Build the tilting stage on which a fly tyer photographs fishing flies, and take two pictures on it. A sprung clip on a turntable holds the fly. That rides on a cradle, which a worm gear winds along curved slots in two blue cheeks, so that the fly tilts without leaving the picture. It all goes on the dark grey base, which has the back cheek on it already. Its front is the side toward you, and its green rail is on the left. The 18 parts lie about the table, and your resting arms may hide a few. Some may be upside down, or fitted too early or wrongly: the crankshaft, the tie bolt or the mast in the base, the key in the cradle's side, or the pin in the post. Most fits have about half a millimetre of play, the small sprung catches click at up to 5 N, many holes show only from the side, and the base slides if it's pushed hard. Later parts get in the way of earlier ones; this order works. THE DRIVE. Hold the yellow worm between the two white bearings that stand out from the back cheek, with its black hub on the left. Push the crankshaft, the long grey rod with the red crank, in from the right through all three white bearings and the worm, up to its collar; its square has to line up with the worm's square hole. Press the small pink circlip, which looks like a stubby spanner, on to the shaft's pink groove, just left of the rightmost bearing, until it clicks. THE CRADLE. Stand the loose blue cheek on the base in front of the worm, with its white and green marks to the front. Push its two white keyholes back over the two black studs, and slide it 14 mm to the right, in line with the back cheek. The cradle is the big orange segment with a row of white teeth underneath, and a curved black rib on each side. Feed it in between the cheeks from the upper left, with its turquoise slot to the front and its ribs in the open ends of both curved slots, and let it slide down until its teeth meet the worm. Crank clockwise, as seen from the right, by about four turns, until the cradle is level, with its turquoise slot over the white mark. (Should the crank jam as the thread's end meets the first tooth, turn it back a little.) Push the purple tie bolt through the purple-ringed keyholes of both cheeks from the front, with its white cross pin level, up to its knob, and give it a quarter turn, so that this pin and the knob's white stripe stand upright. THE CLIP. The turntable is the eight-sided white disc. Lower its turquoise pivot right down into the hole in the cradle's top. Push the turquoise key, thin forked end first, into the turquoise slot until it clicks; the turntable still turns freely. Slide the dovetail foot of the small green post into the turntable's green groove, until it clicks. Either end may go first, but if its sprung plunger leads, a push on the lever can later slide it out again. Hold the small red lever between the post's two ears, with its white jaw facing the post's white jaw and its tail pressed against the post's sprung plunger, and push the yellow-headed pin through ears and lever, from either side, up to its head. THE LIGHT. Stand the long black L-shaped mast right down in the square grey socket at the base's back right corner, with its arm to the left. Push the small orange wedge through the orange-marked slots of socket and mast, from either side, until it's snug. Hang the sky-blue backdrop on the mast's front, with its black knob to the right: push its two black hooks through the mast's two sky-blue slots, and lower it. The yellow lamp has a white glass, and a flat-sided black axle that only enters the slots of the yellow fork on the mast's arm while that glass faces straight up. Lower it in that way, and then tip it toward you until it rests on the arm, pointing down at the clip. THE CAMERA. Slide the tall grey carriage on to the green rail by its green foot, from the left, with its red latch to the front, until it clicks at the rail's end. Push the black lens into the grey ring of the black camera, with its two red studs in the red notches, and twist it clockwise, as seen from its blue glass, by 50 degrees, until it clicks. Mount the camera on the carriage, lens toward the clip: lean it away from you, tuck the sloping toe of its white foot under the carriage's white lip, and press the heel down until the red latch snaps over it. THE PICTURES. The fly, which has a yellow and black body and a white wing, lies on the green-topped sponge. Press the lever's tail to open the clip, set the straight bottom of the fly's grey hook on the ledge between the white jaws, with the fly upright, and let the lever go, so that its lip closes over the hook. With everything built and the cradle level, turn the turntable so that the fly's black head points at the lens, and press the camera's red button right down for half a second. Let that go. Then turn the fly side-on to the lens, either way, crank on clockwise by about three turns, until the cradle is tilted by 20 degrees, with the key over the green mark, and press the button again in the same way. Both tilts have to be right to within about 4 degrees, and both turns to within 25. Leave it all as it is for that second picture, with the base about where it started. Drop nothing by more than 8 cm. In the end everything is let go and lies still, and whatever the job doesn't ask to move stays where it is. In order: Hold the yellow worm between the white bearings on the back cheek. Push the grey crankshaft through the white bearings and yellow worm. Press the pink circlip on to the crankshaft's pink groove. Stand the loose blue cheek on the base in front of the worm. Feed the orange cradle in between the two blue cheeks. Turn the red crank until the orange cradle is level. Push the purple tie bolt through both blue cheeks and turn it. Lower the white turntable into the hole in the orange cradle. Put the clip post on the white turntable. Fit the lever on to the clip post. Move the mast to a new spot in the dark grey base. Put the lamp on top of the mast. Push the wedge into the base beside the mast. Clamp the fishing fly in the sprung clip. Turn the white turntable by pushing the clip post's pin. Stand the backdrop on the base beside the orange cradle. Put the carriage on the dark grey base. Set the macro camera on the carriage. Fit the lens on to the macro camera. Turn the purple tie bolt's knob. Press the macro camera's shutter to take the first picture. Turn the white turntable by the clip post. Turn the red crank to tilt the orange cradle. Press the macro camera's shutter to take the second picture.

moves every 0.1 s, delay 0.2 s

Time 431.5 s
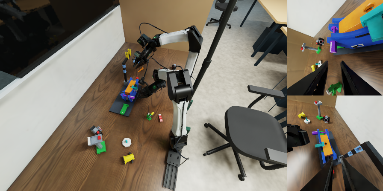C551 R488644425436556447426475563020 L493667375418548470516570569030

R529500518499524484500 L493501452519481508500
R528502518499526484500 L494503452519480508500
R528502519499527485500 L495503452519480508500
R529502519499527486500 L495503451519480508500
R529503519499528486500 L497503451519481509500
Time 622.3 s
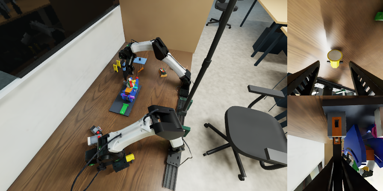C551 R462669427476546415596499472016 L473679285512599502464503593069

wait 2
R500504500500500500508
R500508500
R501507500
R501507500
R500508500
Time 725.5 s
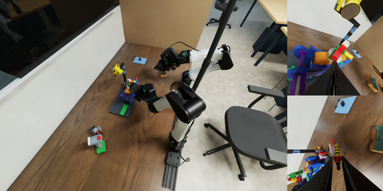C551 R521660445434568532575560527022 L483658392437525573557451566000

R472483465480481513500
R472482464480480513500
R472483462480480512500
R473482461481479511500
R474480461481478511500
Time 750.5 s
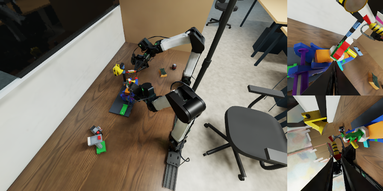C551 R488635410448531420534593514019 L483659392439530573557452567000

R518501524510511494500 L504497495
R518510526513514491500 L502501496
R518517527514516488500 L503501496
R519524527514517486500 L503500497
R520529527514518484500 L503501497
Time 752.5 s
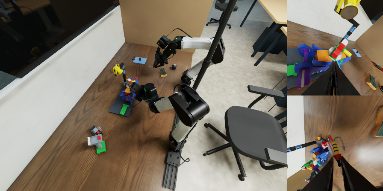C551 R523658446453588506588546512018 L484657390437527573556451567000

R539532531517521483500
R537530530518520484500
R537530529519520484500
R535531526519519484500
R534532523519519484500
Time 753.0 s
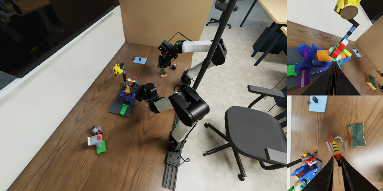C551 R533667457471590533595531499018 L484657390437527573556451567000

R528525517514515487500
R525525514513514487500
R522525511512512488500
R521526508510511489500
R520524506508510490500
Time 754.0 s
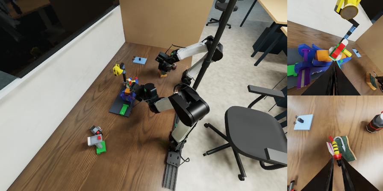C551 R540678465491581558597520486018 L484657390437527573556451567000

R515520500502503493500
R516519500502503493500
R515516500502503493500
R515514500501503493500
R515512500501503493500
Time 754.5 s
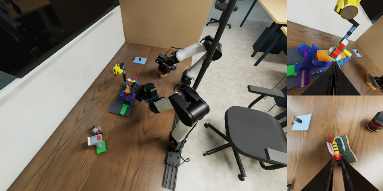C551 R540681465492581559597521485018 L484657390437527573556451567000

R515512500502503493500
R515512499502503493500
R515511500502503493500
R511508500501502495500
R507504500501501497500
R504502500
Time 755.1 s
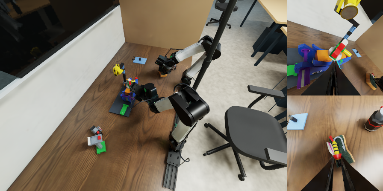C551 R543683465496580559597517484018 L484657390437527573556451567000

R503502499
R501501499
hold
hold
hold
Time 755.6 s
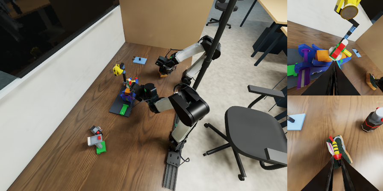C551 R544684465498580560597515483018 L484657390437527573556451567000

R500502500
R499504501
R499506501
R499506501
R499504501500500501514
R499502501500500501513
R498501501500500501507
hold
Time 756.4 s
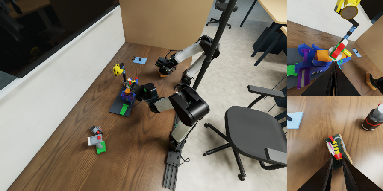C551 R544686465498580560597515483031 L484657390437527573556451567000

hold
hold
R500496498
R501492495
R500490494501499501500
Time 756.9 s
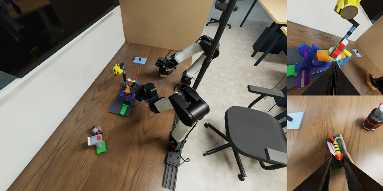C551 R544686465498580560597515483031 L484657390437527573556451567000

R496487496503498503500
R496488498507495502500
R499490499510493500500
R502493499514489497500
R503493499516487495500
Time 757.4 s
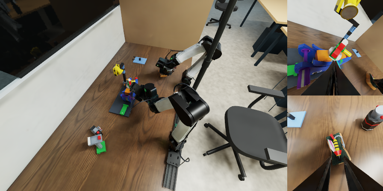C551 R545684463496578562598515488031 L484657390437527573556451567000

R504493500516486494500
R504492501516487494500
R503492502514489495500
R502493502512491495500
R501493502508494496500
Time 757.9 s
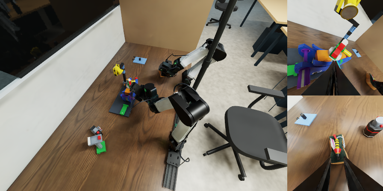C551 R545684462487566574599512507031 L484657390437527573556451567000

R500494501505497497500
R499495501503498498500
R499496501
R499497500
R499497500
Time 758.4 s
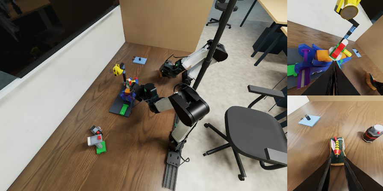C551 R546683462486562577599508512031 L484657390437527573556451567000

R499497500
R499498500
hold
hold
R499503505501503501500
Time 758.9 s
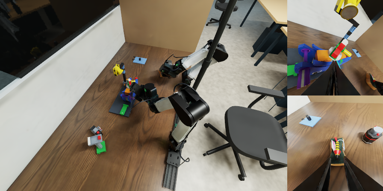C551 R546682462486561578599507513031 L484657390437527573556451567000

R499506510501505502500
R500508512501506502500
R505510512500505499500
R506512511500503498500
R506512510500502497500
R506511506499500497500
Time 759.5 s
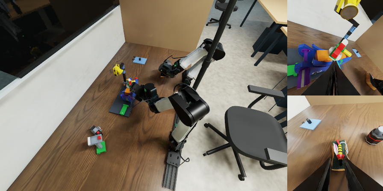C551 R543683466486559580599512509031 L484657390437527573556451567000

R506509502498500497500
R505507500497500498500
R503506500497500499500
R503506500
R503506500
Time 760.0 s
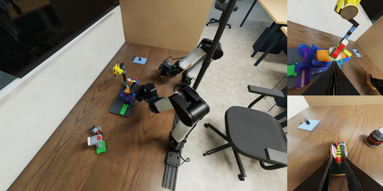C551 R544684467487558580599510509031 L484657390437527573556451567000

R503505500
R502504499
R501502500
R500501500
R500500500500500500495
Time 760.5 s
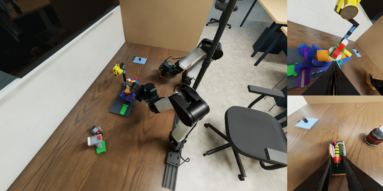C551 R545686467488560579599509509031 L484657390437527573556451567000

R500500500500500500495
R500500500501500500494
R500500500501500500494
R500500500500500500494
R500500500500500499494
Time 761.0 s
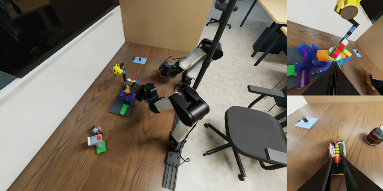C551 R545686467487560579599510509022 L484657390437527573556451567000

R500500500500500499495
R500499500500500500495
R500492500500501500507
R500484500
R496473501
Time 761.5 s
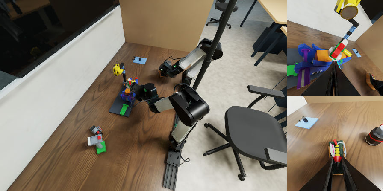C551 R546686467488561579599508509021 L484657390437527573556451567000

R492466503502500505500
R489465503502500507500
R491469503502500506500
R492479503502501504500
R493485502502500504500
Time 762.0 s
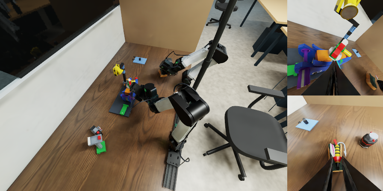C551 R547678467490561578599506509021 L484657390437527573556451567000

R494489502501501503500
R495490502501501503500
R494490502501501503500
R494490502501500503500
R496492502501500503500
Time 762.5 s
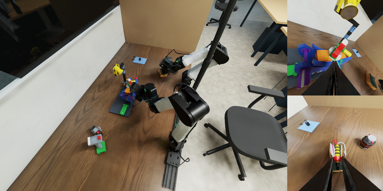C551 R546677467489561578599507509021 L484657390437527573556451567000

R498496501
R499497501
R499498501
R499498501
hold
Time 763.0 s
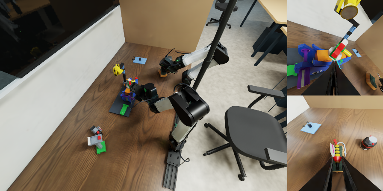C551 R545675467488561579599509509021 L484657390437527573556451567000

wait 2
R495498495498498501500 L497501502
R489497490495495502500 L494502504
R481495483489491505500 L492503506
R475496476485487509500 L489504509
R473496473482485512500 L490501509
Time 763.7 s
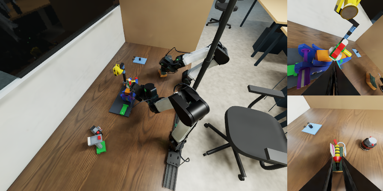C551 R543673466486562577599510510021 L484658390437528573556452567000

R474498471480484512500 L492498507
R476497471479483512500 L493497505
R478496470479483512500 L493497504
R481494471480482512500 L493497504
R482493470480481512500 L493498504
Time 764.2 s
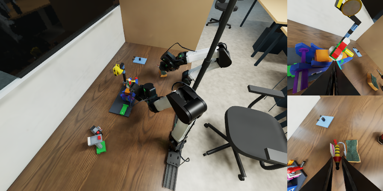C551 R535668458463572559593530522021 L484659392437528573556452567000

R484490469480481512500 L494499502
R484488467480480513500 L496500500
R484485466481479514500 L498500500
R484484465481479514500
R484482463481478514500
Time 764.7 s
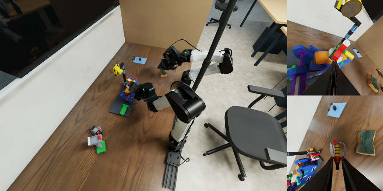C551 R530662450442573536581551527021 L482658393437527573557452567000

R484480462481478514500
R484478461481477515500
R485477461482477515500
R484476460482477515500
R483473460482477515500
